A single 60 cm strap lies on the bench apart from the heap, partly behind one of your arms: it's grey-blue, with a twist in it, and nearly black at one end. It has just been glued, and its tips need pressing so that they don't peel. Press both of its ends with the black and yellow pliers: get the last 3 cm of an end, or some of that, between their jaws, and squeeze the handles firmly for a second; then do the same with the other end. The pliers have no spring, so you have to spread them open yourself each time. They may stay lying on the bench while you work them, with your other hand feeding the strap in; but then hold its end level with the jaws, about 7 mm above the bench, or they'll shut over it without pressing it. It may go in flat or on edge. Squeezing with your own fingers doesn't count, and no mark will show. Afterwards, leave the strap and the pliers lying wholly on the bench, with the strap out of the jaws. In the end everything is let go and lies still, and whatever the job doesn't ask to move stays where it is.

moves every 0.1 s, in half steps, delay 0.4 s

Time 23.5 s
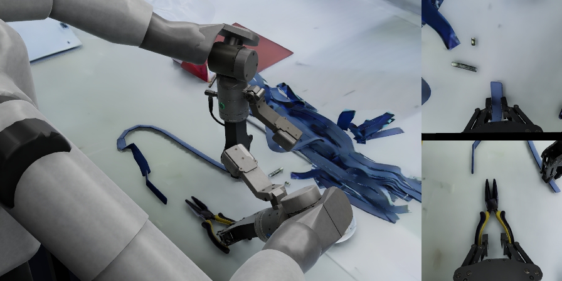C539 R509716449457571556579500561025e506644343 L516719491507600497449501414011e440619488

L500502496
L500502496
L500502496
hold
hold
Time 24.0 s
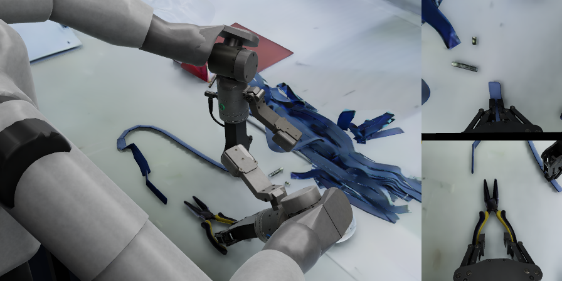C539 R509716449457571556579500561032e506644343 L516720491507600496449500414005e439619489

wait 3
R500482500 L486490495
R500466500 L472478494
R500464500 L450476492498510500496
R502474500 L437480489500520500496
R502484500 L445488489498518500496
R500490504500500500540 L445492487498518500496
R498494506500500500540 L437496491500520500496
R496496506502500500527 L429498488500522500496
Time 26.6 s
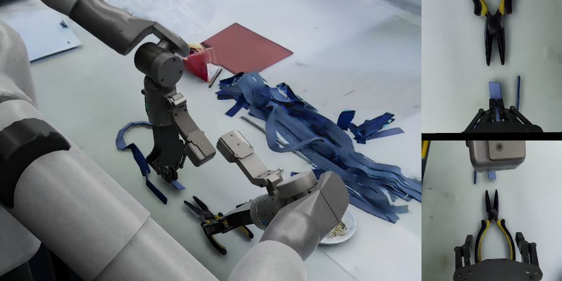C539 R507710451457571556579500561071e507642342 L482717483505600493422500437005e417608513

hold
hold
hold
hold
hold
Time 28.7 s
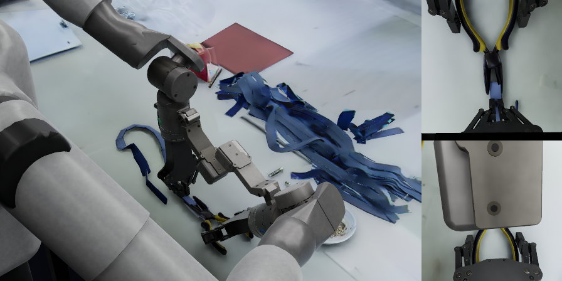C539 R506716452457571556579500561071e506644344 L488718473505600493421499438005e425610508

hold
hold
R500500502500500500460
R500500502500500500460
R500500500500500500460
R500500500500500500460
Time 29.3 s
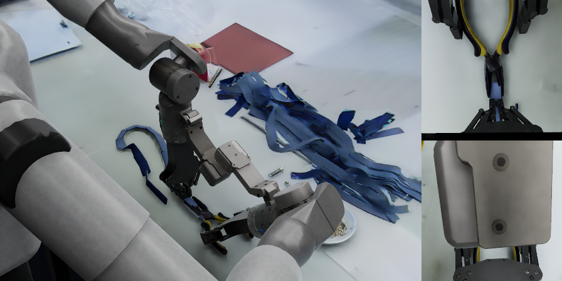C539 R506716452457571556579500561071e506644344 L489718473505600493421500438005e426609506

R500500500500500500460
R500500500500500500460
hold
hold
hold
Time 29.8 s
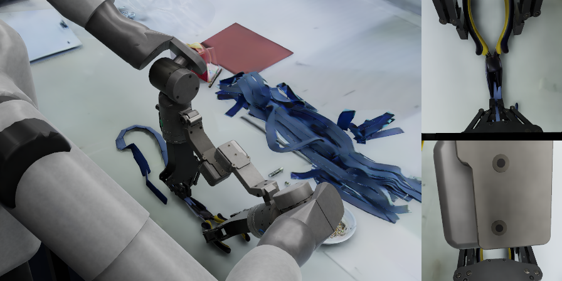C539 R506716452457571556579500561058e506644344 L489718473505600493421500438005e426609506

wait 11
R500500500500500500507
hold
hold
hold
hold
R500500500500500500514
R500498500
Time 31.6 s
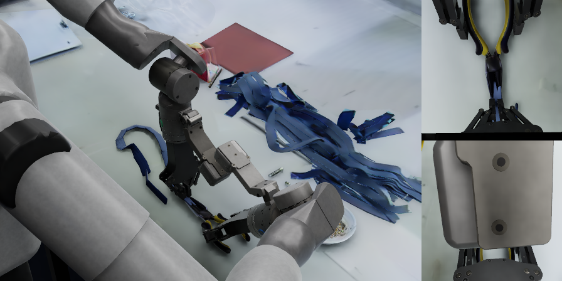C539 R506716452457571556579500561058e506644344 L489718473505600493421500438005e426609507

R502494500 L491502513
R502490500500500500496 L482502527
R502478500500500500495 L471504542
R502468500 L464504545
R504470500 L467502541
R504478500 L473502534
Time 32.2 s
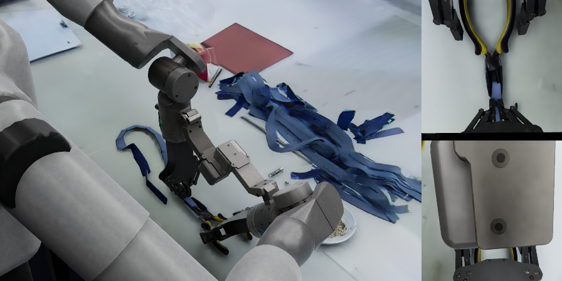C539 R506716452456571556579500561070e506644344 L488718474506600492421500438005e424609508

R506476495500500500505 L484502519502500500514
R509472491500500500505 L491502509502500500511
R515460483 L498496506502502500523
R518448479 L497492508502500500516
R524444478 L496480506500500500510
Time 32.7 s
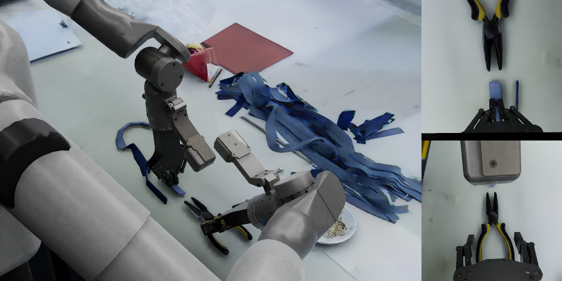C539 R506710452456570556579500562068e507641342 L482718482506600492421500438006e419606512

R522444478 L495470508
R517454483 L493454513502500500526
R513466487 L488450519502498500526
R509482493 L491464515500498500517
R506492496 L491472515
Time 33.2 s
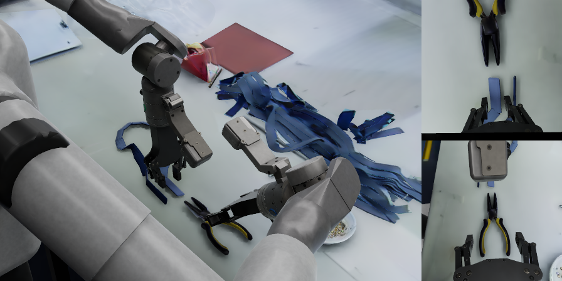C539 R509700447456570556579500562071e509637338 L481716482506600493421500439029e418604513

L487472513
Re508486499 L489474515
Re508484499 L491480513
L491486511
L493488509
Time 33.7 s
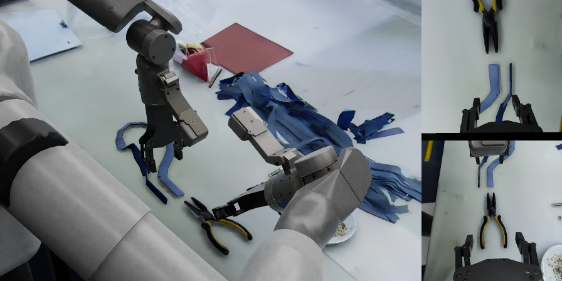C539 R511694445456571556579500562071e509634336 L479706485506600492421500439055e414598515

L491490509
L493488509
L493488511
L493488511
L493496509
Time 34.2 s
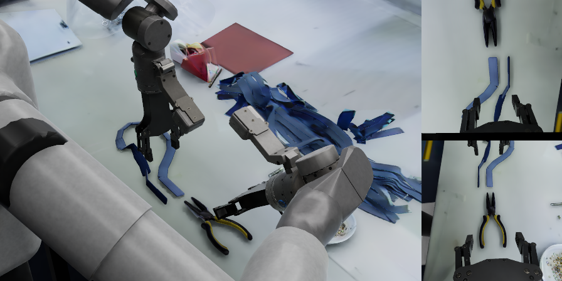C539 R512694445456571556579500562071e510632335 L478701487506599492421500439055e411594516

L496500506
L496502504
L496502504
L498502504
L498502506
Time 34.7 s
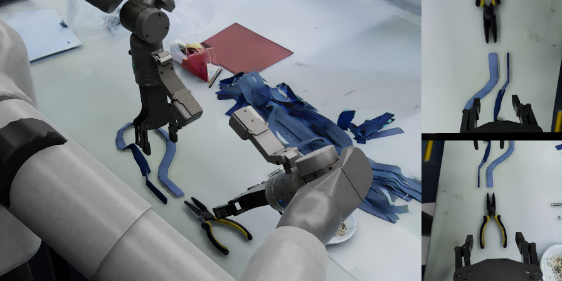C539 R512694445456571556579500562071e510632335 L477698488506600492421500439055e409593517

L498502504
hold
hold
hold
hold
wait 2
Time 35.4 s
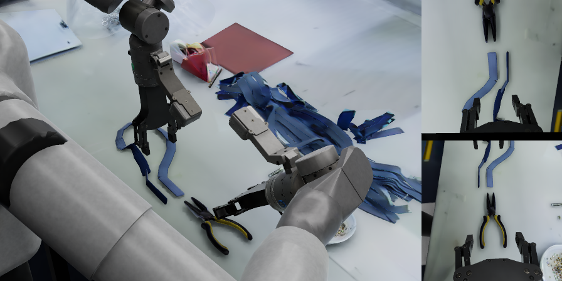C539 R512694445456570556579500562071e510632335 L477699488506600493421500439055e409593517

hold
hold
hold
hold
hold
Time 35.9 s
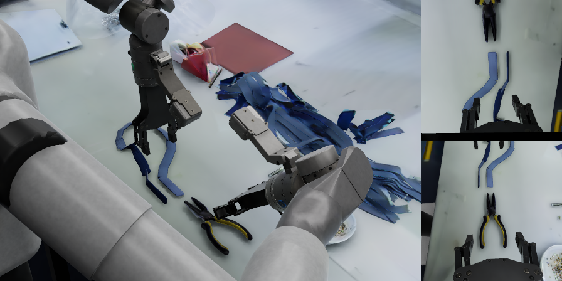C539 R512694445456570556579500562071e510632335 L477699488506600493421500439055e409593517

hold
hold
hold
hold
hold
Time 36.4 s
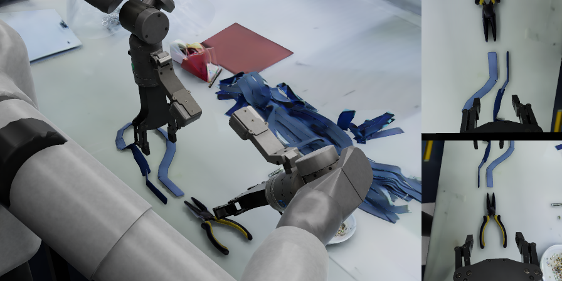C539 R512694445456570556579500562071e510632335 L477699488506600493421500439055e409593517

done
